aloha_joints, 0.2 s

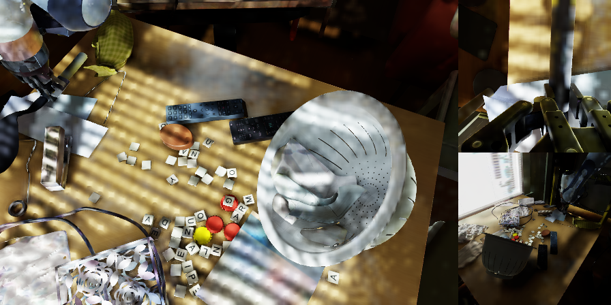R joints -13 35 -25 -122 0 158 -12, 430 -396 27, -10 -23 -97, 35 90 -25, 22. Camera 852 13 554, -45 -1 -89, 1 100 -1
[-0.228, 0.615, -0.443, -2.127, -0.007, 2.760, -0.209, 0.25]

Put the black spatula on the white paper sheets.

[-0.235, 0.618, -0.439, -2.124, 0.004, 2.762, -0.202, 0.58]
